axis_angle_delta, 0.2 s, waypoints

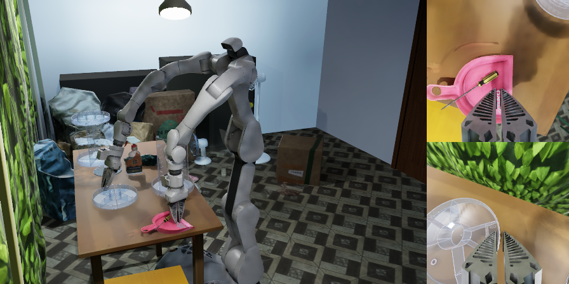R 545 -140 24, 39 14 -91, 34 -94 0, 17. L 296 323 18, 0 0 -100, -97 -26 0, 10. Base. Camera 770 1783 957, -39 -86 -34, -91 41 0

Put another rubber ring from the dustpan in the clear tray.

right position: 0.0 0.0 0.0; gripper: 1.8
left position: 0.0 -0.5 0.6; rotation: -0.66 -0.12 -0.74 0.5; gripper: 0.4
base: 0.0 0.0 0.0
